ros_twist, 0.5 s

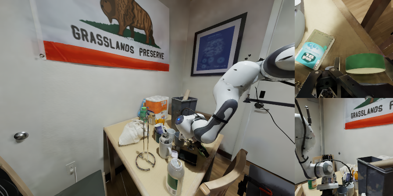R 419 -81 17, -31 -54 -78, -87 50 0, 76. Camera 259 574 533, 77 -60 -21, -62 -79 1

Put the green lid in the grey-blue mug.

twist: {linear: {x: 0.015, y: 0.025, z: 0.073}, angular: {x: 0.00, y: -0.01, z: -0.04}}
gripper: {position: 0.078}
